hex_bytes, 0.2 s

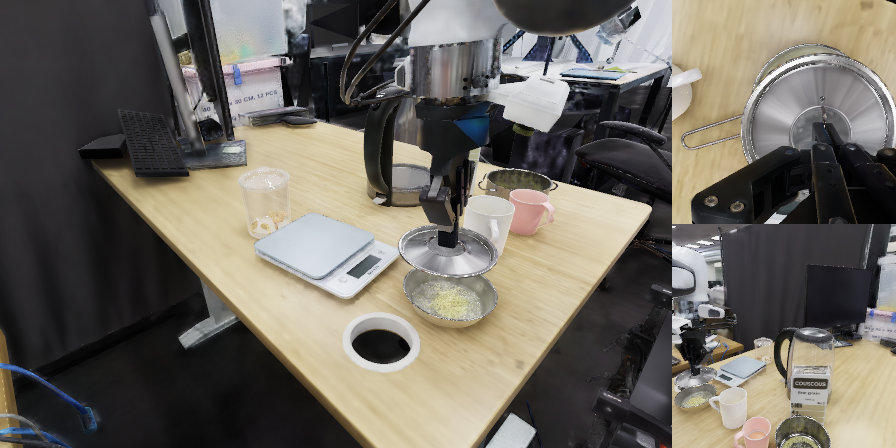R 132 239 390, 8 100 -5, -53 0 -85, 4. Camera 344, -1 49 87, 100 3 0

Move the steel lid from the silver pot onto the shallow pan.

80180082280080A7EBFFF
